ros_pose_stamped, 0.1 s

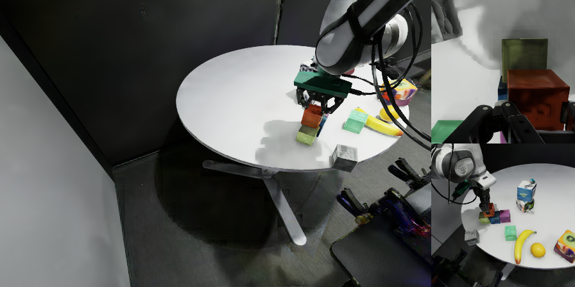R 518 47 83, 0 0 -100, 88 47 0, 45. Camera 142 548 542, 66 -25 -71, -43 -90 -8
pose: {position: {x: 0.5178, y: 0.0466, z: 0.0828}, orientation: {x: -0.515, y: -0.857, z: -0.001, w: 0.001}}
gripper: {position: 0.0450}

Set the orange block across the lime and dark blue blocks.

pose: {position: {x: 0.5080, y: 0.0446, z: 0.0886}, orientation: {x: -0.509, y: -0.861, z: 0.000, w: -0.001}}
gripper: {position: 0.0052}
